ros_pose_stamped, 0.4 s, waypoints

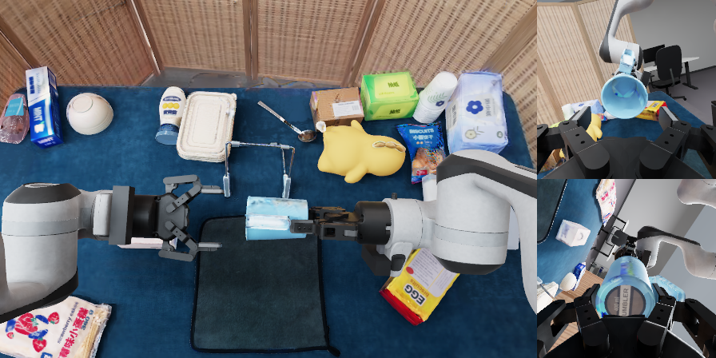R 408 -42 237, -8 100 0, -50 -4 86, 64. L 398 92 236, 8 -100 0, -96 -8 -26, 85. Camera 235 -4 841, 38 3 -93, 10 -99 1
right_pose: {position: {x: 0.4079, y: -0.0422, z: 0.2375}, orientation: {x: -0.210, y: 0.675, z: 0.689, w: 0.158}}
right_gripper: {position: 0.0643}
left_pose: {position: {x: 0.3985, y: 0.0919, z: 0.2359}, orientation: {x: 0.451, y: -0.545, z: 0.578, w: 0.407}}
left_gripper: {position: 0.0850}

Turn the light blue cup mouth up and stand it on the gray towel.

right_gripper: {position: 0.0247}
left_pose: {position: {x: 0.4032, y: 0.0211, z: 0.2432}, orientation: {x: 0.453, y: -0.545, z: 0.576, w: 0.407}}
